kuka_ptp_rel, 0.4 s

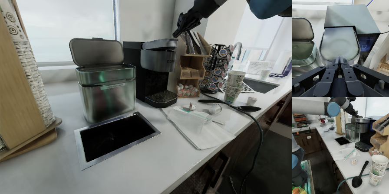R joints -192 -91 101 -148 -76 347, 650 58 367, 75 8 -65, 11 -99 0, 1. Camera 264 484 324, 73 -53 -42, -57 -82 5

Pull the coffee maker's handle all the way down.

PTP_REL {A1 -0.09, A2 -0.15, A3 0.98, A4 -0.81, A5 0.07, A6 -0.06}
GRIP(0.0)
